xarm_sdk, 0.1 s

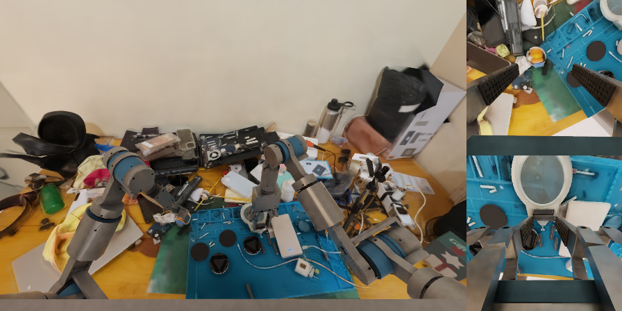R 445 -99 58, 1 0 -100, 20 -98 0, 42. L 454 209 120, 22 -14 -97, -50 -87 1, 93. Base. Camera 50 2 766, 74 1 -67, 0 -100 -1
right.set_servo_cartesian([444.9, -98.7, 57.5, -180.0, -0.3, 11.6])
right.set_gripper_position(383)
left.set_servo_cartesian([454.2, 208.9, 119.8, 179.5, -15.1, -29.6])
left.set_gripper_position(845)
base.move(0.0, 0.0, 0.0)

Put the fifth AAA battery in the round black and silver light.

right.set_servo_cartesian([442.4, -96.5, 58.9, -179.9, -0.5, 9.1])
right.set_gripper_position(352)
left.set_servo_cartesian([454.2, 209.1, 119.7, 179.5, -15.0, -29.5])
base.move(-0.2, -0.1, 0.0)
